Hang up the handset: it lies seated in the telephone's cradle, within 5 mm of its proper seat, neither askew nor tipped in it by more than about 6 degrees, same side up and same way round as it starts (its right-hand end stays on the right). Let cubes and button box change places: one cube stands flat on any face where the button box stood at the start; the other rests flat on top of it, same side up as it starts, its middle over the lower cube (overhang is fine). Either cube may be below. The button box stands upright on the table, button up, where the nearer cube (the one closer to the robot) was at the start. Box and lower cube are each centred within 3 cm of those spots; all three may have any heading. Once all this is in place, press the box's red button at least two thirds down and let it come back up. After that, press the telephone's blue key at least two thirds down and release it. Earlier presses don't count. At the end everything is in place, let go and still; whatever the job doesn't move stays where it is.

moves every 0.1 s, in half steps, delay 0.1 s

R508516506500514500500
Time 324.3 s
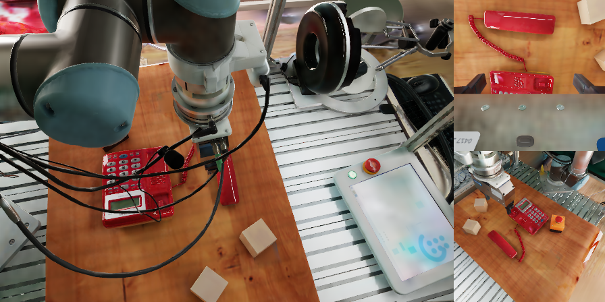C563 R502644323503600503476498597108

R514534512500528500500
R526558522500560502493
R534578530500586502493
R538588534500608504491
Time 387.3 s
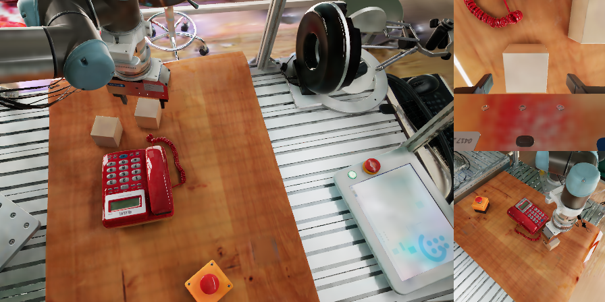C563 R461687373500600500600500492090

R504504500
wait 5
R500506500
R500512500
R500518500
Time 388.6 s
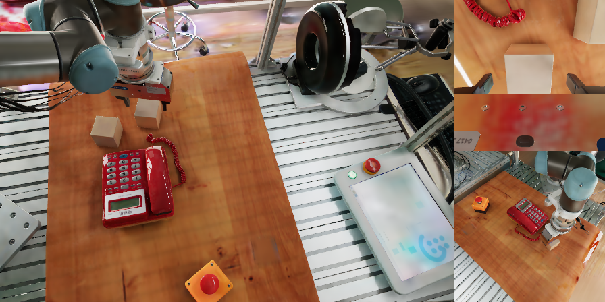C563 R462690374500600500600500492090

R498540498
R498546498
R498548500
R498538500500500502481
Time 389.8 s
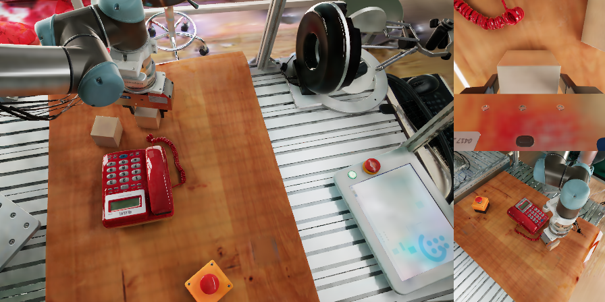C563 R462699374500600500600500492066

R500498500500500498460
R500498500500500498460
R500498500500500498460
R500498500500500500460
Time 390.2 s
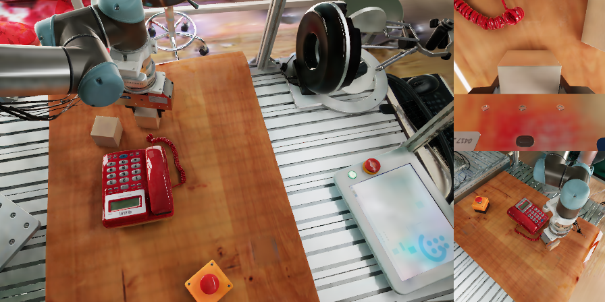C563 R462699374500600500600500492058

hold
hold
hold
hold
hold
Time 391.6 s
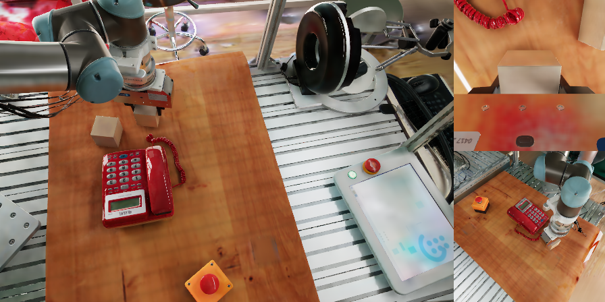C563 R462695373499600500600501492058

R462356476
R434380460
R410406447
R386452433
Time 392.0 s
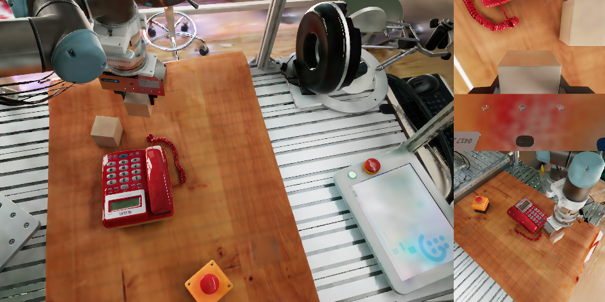C563 R458679371499600500600500492058

R368490421
R380524427
R396546437
R428552456
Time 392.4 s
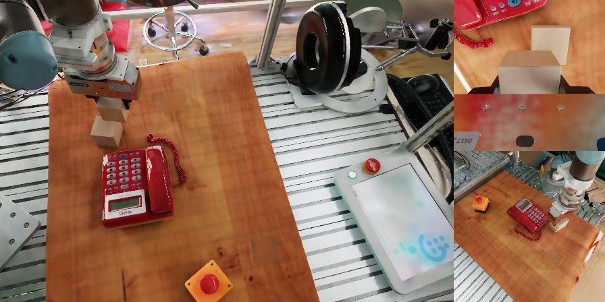C563 R444676363500600500600500492058

R456550474
R476536486
R488524494
R494514496
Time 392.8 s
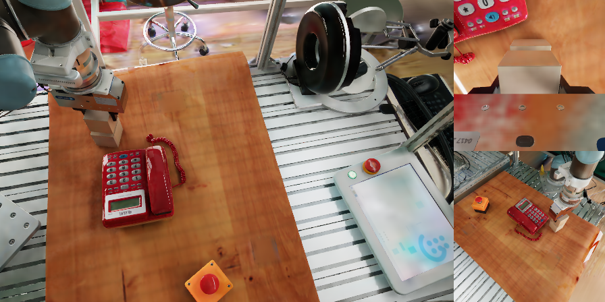C563 R437682359499600500600501492058

R496506498
hold
hold
hold
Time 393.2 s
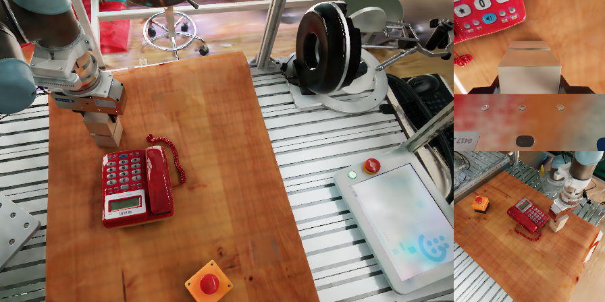C563 R437683358500600500600500492058

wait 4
R502500500500500500526
R502500500500500500526
R502500500500500500523
R500500500500500500505
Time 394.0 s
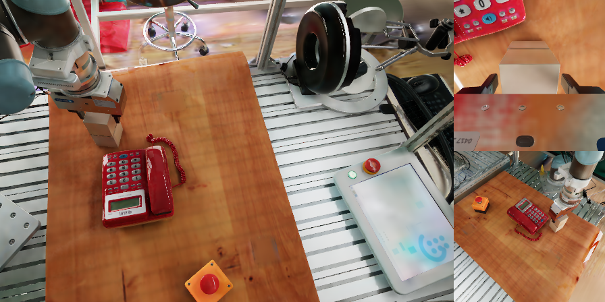C563 R437683358500600500600500492080

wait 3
R500480500
R500458500
R504418496
R506382492
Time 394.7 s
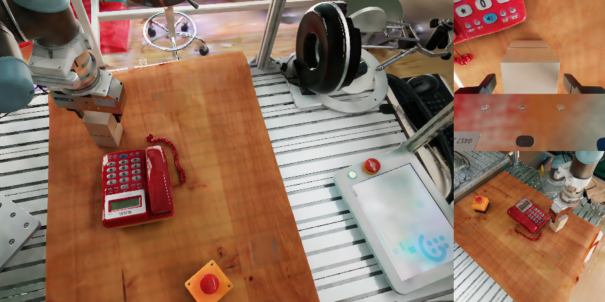C563 R437681358500600500600500492082

R524378466500498500495
R540382442500496500495
R569420402500492500486
R591454369500490500489
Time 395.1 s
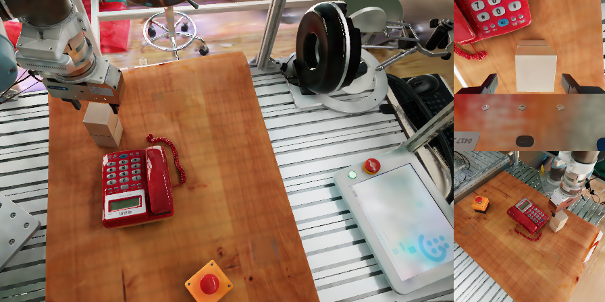C563 R440667355500600500600500493076

R609486345500488500482
R621506329500486500488
R627518319500484500483
R631524315500482500489
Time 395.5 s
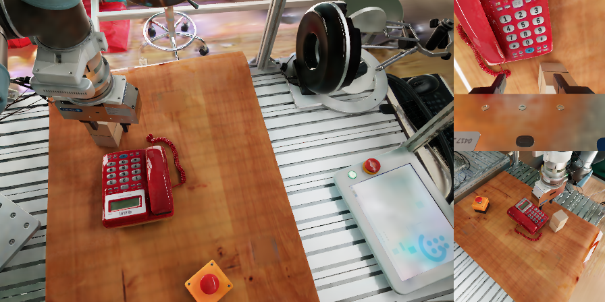C563 R452664338500600500600500498055

R631528313500482500483
R633528313500482500488
R633528313500482500483
R633528311500482500489
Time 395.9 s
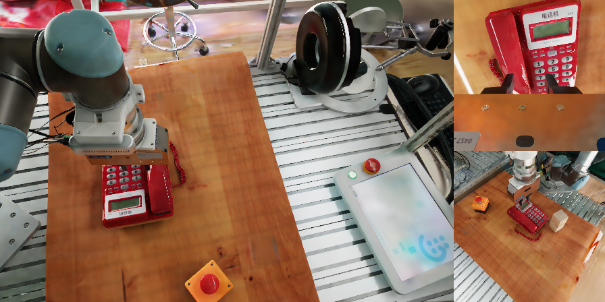C563 R468667316500600500600500505035

R633528311500482500483
R633530311500482500488
R633530311500484500484
R633530311500484500491
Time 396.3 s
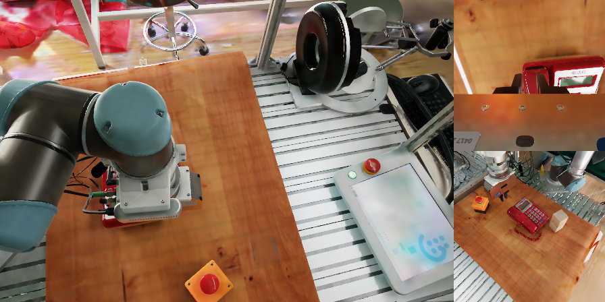C563 R485670294500600500599500513014

R625532323500486500488
R617536333500488500493
R591542369500492500500
R567546404
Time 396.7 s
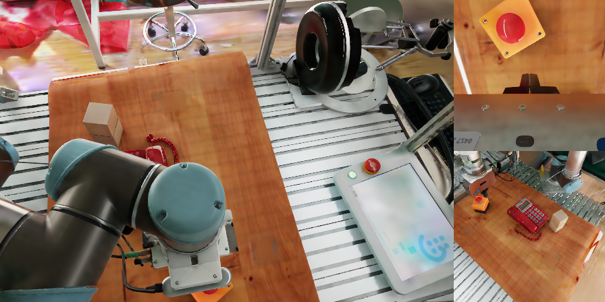C563 R500674272500600500598500518000

R542538440
R524526466
R512516482
R506508490
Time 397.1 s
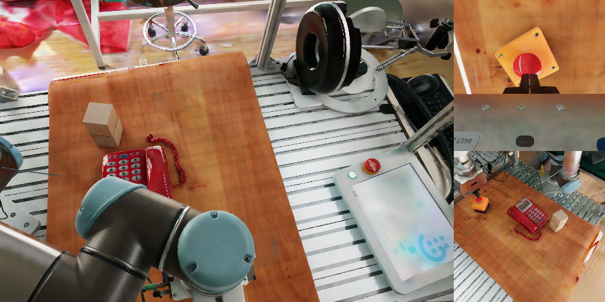C563 R506678263500600500598500520000

R502504496
hold
hold
hold
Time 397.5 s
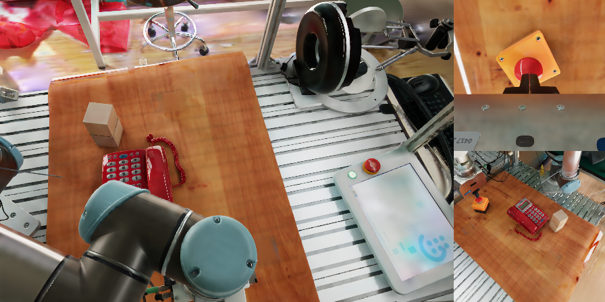C563 R507679262500600500598500520000

hold
R500502500
R500504500
R500506500
R500508500
R500508500
R498508500
R498508500
R498508500
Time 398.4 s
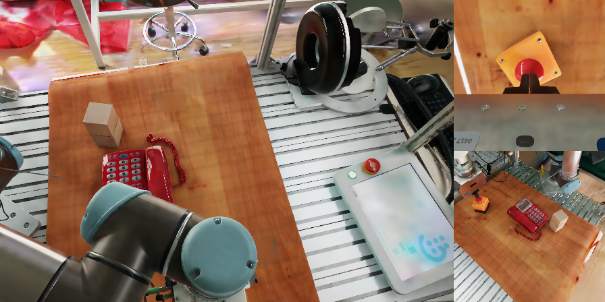C563 R507680262500600500598500520000

R500510500
R500510500
R500510500
R498510500
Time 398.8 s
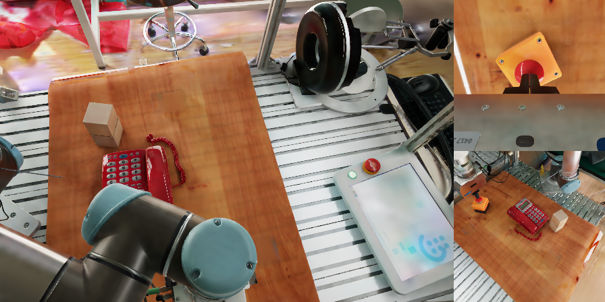C563 R507681262500600500598500520000

R498508500
R498508500
R498506500
R498506500
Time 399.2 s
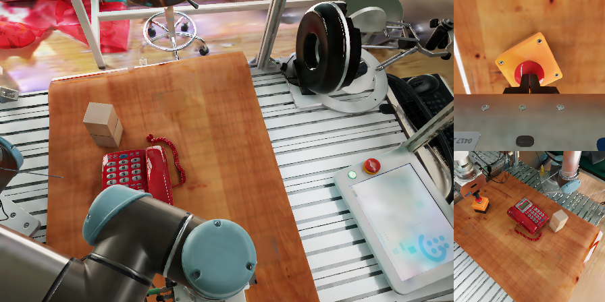C563 R507682262500600500598500520000

R498506500
R498506500
R498506500
R498506500
R498506500
R498504500
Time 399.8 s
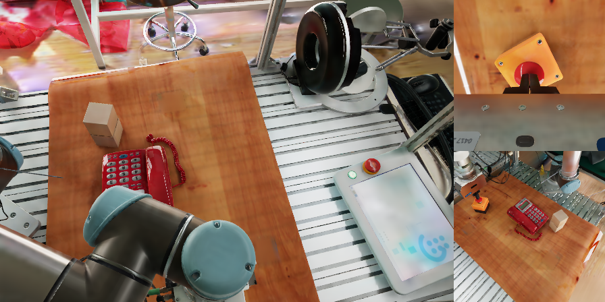C563 R507683262500600500598500520000

R500504502
R500504502
hold
R500504500
R500500500
hold
R500498500
R498496500
R498494502
R498492502
R498490502
R498488502
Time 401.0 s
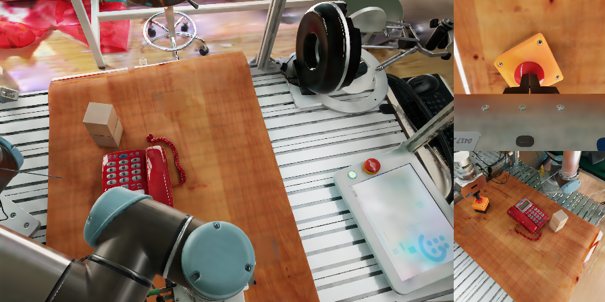C563 R507683262500600500598500520000

R500490500
R502490500
R502492500
R502492500
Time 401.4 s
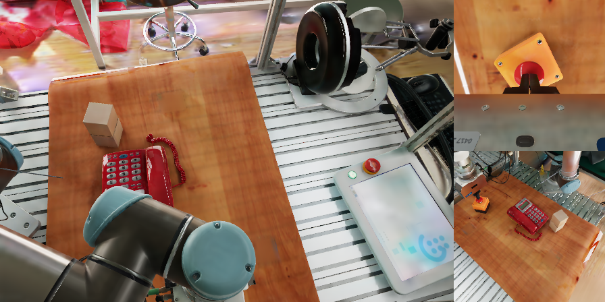C563 R507683262499600501598501520000

R502492500
R502494500
hold
hold
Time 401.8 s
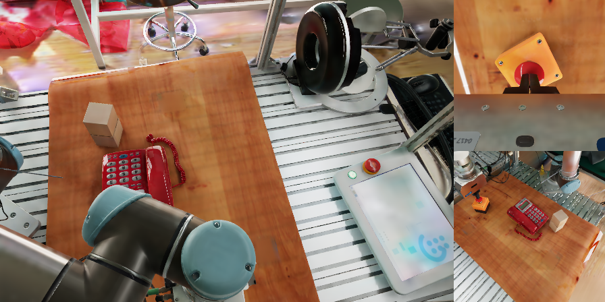C563 R507682262500600500598500520000

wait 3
R496482504
R494462508
R472446538
R450436568
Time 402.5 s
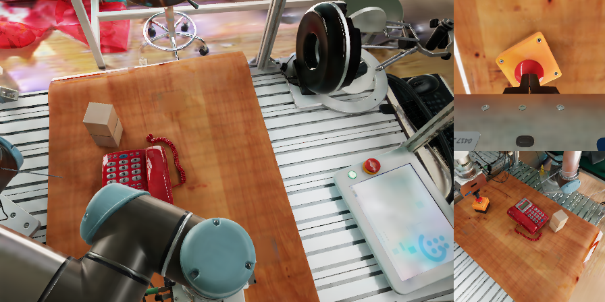C563 R506680263500600500598500520000

R421448610
R397466643
R381484665
R371498677
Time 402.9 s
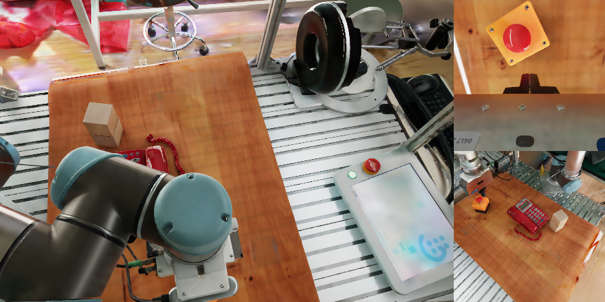C563 R499673274500600500598500520000

R365506683
R363512685
R361514685
R361514685
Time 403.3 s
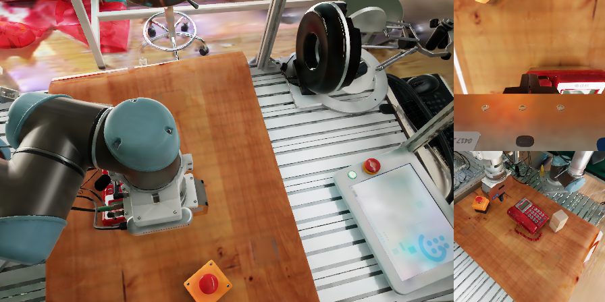C563 R483673296500600500598500520000

R361516685
R361518685
R365534681
R369550675
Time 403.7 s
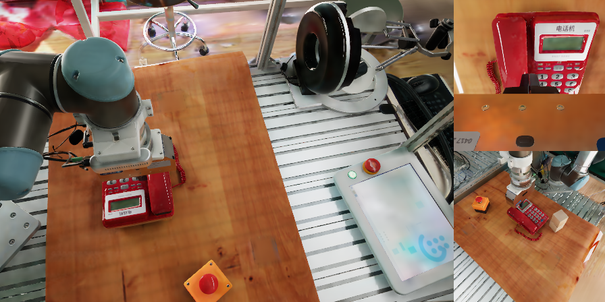C563 R467674319500600500598500520000

R393582645
R413608615
R442610574
R464604544
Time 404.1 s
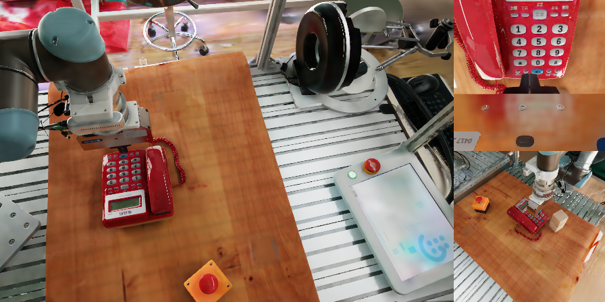C563 R453683337500600500598500520000

R480576522
R490550510
R494530504
R496516502
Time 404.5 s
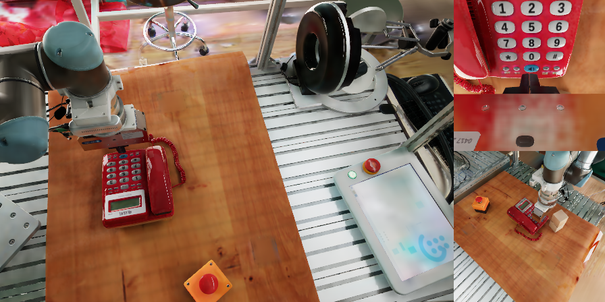C563 R450692341500600500598500520000

R498508500
hold
hold
R500496500
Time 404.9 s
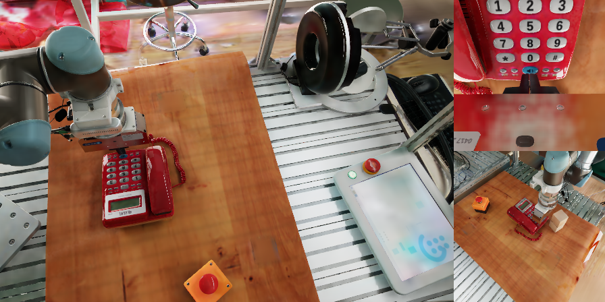C563 R450694341500600500598500520000

R502496500
R500496500
R502496500
hold
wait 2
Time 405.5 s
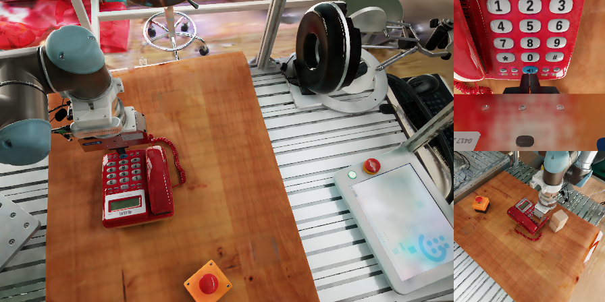C563 R450694341500600500598500520000

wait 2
R500502500
R500504500
R500506500
R500508500
R498510500
R498510500
R498512500
R498510500
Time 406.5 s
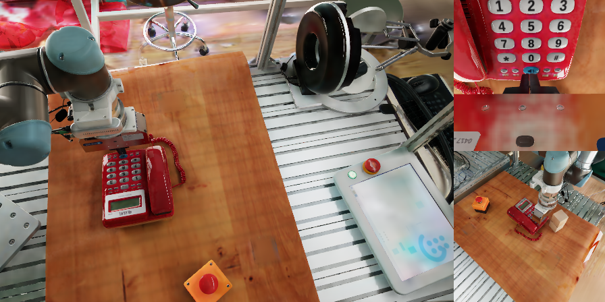C563 R450695341500600500598500520000

R498510500
R498510500
R498510500
R498510500
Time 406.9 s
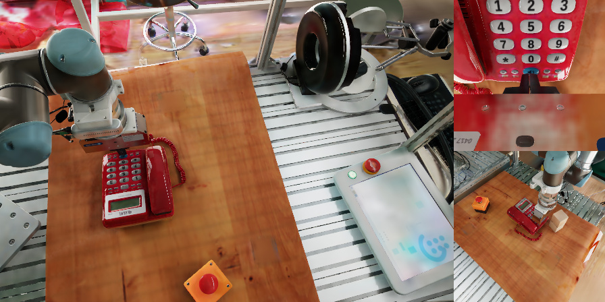C563 R450696341500600500598500520000

R498508500
R500508500
R500508500
R500508500
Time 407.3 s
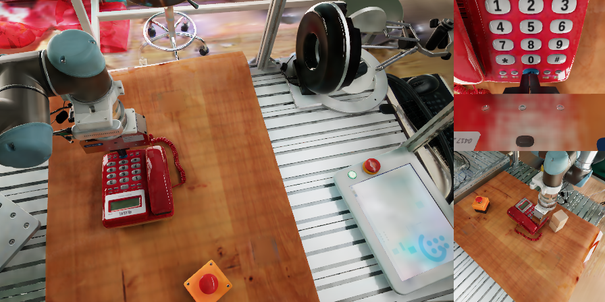C563 R450696341500600500598500520000

R498508500
R498506500
R498506500
R498506500
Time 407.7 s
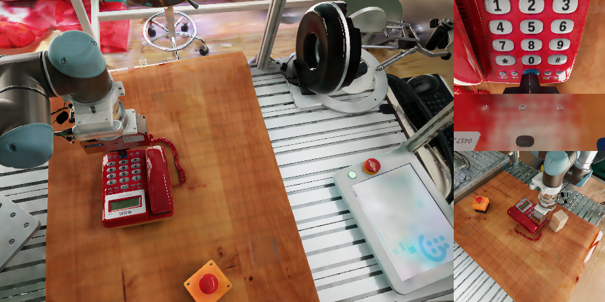C563 R450697341500600500598500520000

R498506500
R498508500
R498506500
R498506500
R500500500
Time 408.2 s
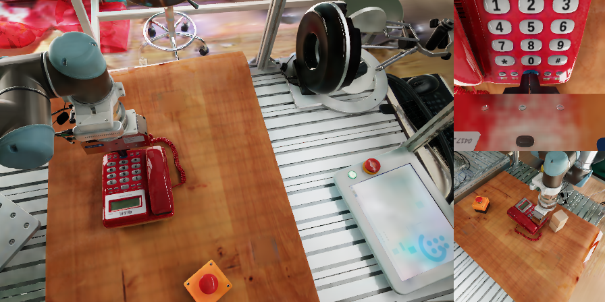C563 R450697342500600500598500520000

hold
R500498500
R498496500
R498494500
R498492500
R498492500
R500494500
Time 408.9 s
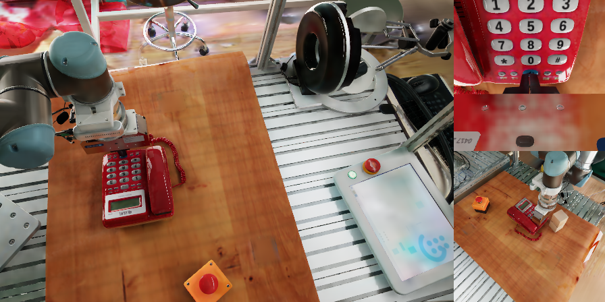C563 R450697342500600500598500520000

R502494500
R502496500
R502496500
hold
R500476500
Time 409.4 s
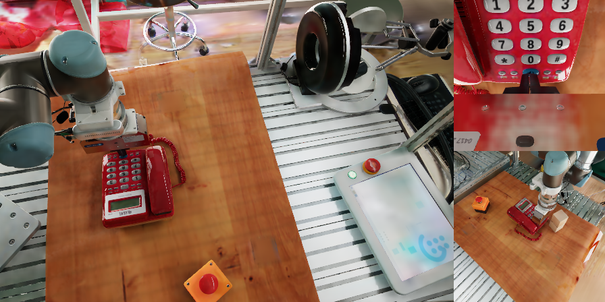C563 R450697342500600500598500520000

R500454500
R500406500500500500540
R500364500500500500540
R498334500500500500540
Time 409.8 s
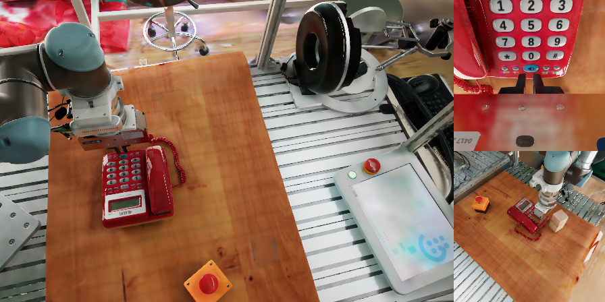C563 R450691342500600500598500520018

R498318500500500500540
R498338500500500500540
R498362500500500500540
R498408500500500500529
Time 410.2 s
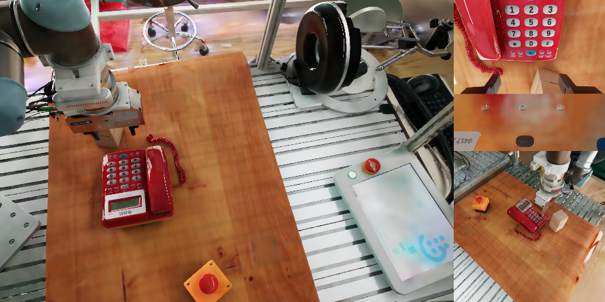C563 R450671342500600500598500520077

R498444500500500500515
R498470500500500500505
R498486500
R500494500
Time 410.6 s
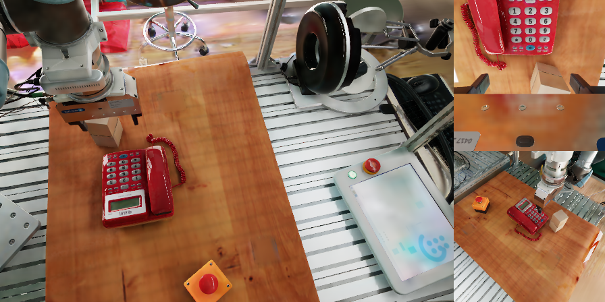C563 R450662342500600500598500520099

hold
hold
hold
hold
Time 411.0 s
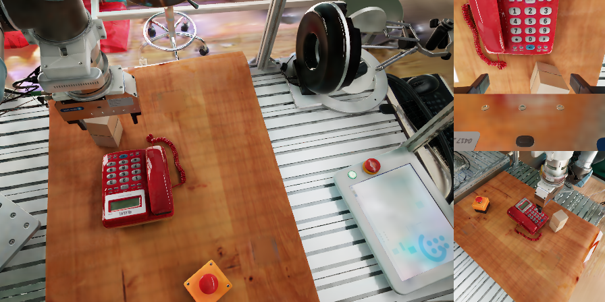C563 R450661342500600500598500520099

hold
hold
hold
hold
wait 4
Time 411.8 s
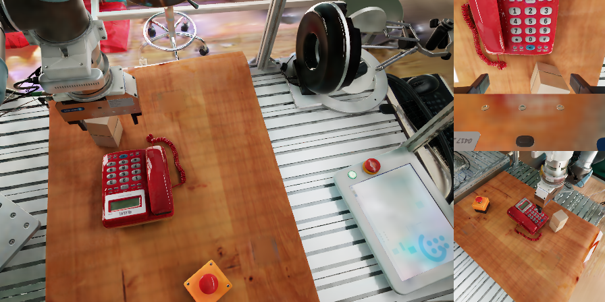C563 R450661342500600500598500520099

hold
hold
hold
hold
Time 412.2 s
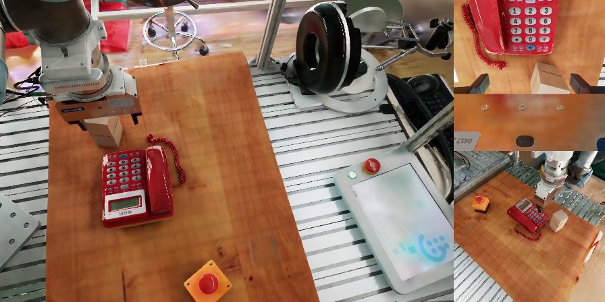C563 R450661342500600500598500520099

hold
hold
hold
hold
